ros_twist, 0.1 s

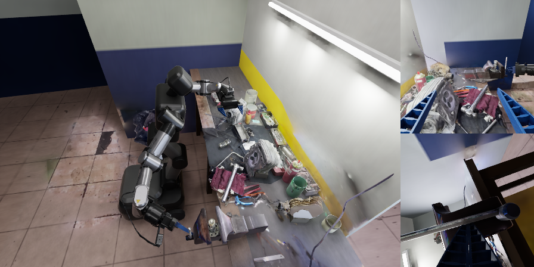R 40 -821 86, 83 -52 -20, -1 35 -94, 0. L 369 -260 312, 3 -100 0, -100 -3 -1, 100. Camera 36 -1163 1060, 10 71 -70, 99 -14 0

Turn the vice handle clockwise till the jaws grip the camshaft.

right_twist: {linear: {x: 0.007, y: -0.058, z: -0.021}, angular: {x: -0.02, y: 0.02, z: -0.11}}
right_gripper: {position: 0.000}
left_twist: {linear: {x: 0.000, y: 0.000, z: 0.000}, angular: {x: 0.00, y: 0.00, z: 0.00}}
left_gripper: {position: 0.101}
